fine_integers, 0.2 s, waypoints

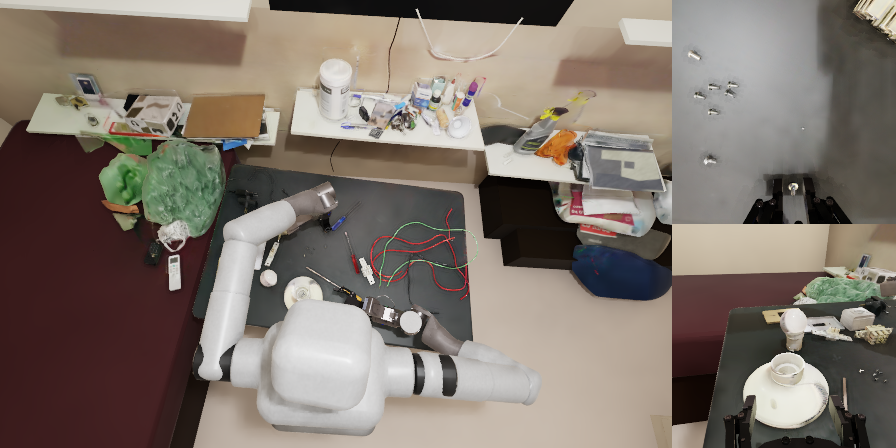R 194 -15 100, 22 95 -21, 97 -23 0, 70. L 490 41 11, 0 0 -100, 85 53 -1, 18. Camera 25 -13 1238, 36 1 -93, 6 -100 2
19359,-1493,9991,-15510,-12312,-12466,6969,48997,4112,1073,-15191,-27484,83,1846

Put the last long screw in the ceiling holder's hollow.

19333,-1485,9969,-15498,-12321,-12459,7020,49040,4164,687,-15228,-27464,41,262
